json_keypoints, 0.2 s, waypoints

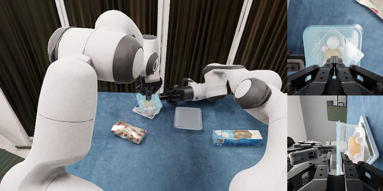R 651 -3 82, -25 97 -1, 0 -1 -100, 17. L 628 70 99, 0 0 -100, -25 97 0, 1. Camera -201 48 824, 76 4 -65, 5 -100 -1
{"right": {"points": [681.0, -119.4, 82.6, 650.9, -3.0, 100.3, 650.9, -3.4, 63.0]}, "left": {"points": [627.2, 70.4, 218.5, 624.9, 80.3, 98.5, 630.3, 59.7, 98.6]}}

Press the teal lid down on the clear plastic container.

{"right": {"points": [686.5, -137.3, 83.1, 655.9, -21.4, 102.5, 655.8, -21.2, 65.4]}, "left": {"points": [627.8, 70.2, 187.6, 622.8, 81.4, 67.8, 628.2, 62.1, 67.4]}}
